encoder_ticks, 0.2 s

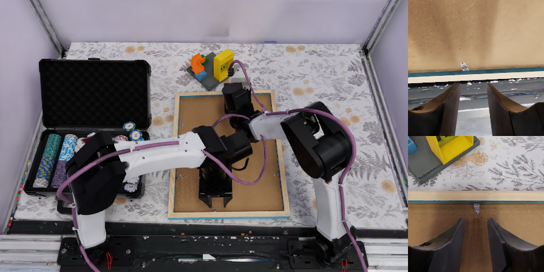R joints 33 119 65 25 31 12, 479 -80 55, 92 0 -40, 2 -100 5, 30. L joints -62 107 79 -58 3 -62, 125 -16 63, -1 -9 -100, -1 -100 9, 33. Camera -186 -5 929, 51 3 -86, 2 -100 -2
2427,3400,2789,2337,2400,2185,30,1340,3270,2944,1388,2084,1341,33

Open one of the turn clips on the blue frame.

2427,3400,2789,2337,2400,2185,30,1340,3270,2924,1376,2067,1337,33
